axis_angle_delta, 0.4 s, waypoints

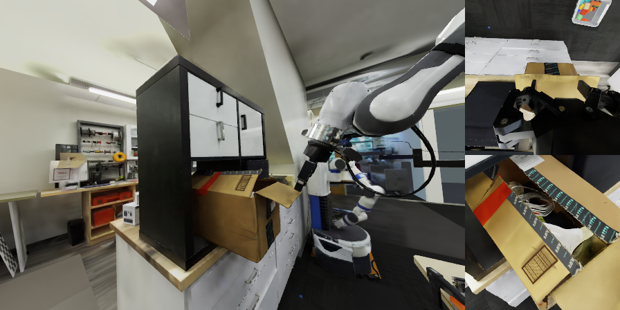R 464 -10 265, 45 -2 -89, 1 100 -2, 88. Camera 371 518 373, 58 -82 4, -81 -58 -5

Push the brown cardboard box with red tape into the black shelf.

position: 1.7 0.1 0.0; rotation: 0.74 -0.61 0.28 1.6
